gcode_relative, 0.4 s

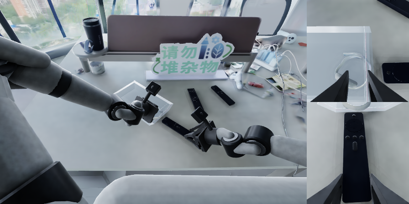R 398 -96 29, 49 56 -66, 74 -67 -2, 37. L 497 48 64, 60 -48 -65, -64 -77 -2, 25. Base. Camera 62 59 546, 70 -1 -71, 1 -100 2

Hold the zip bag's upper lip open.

T1 G91 G1 X4.4 Y5.6 Z1.2 A-0.1 B0.0 C-0.5 S0.3
T2 G91 G1 X1.7 Y-1.2 Z-9.4 A0.0 B0.1 C0.3 S0.0
